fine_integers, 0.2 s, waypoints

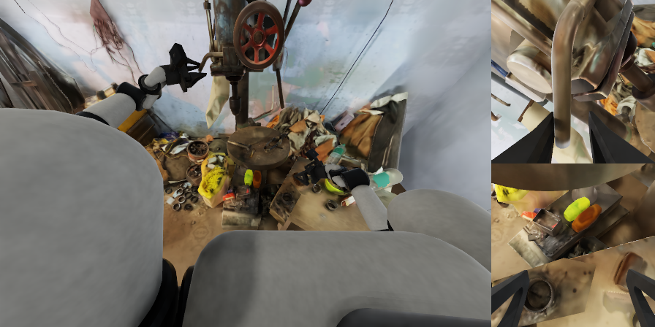R 511 -214 232, 56 49 -67, 66 -75 0, 89. L 667 229 630, 62 -79 -1, -52 -39 -76, 30. Base. Camera 64 61 756, 69 1 -72, 1 -100 0
51085,-21364,23248,-24699,-9283,-10898,8868,66699,22922,62985,13996,-17184,21863,2998,0,0,0

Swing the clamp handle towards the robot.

52293,-21646,24781,-25058,-8707,-11271,9000,66555,22590,62964,14238,-16642,21626,2949,0,0,-1
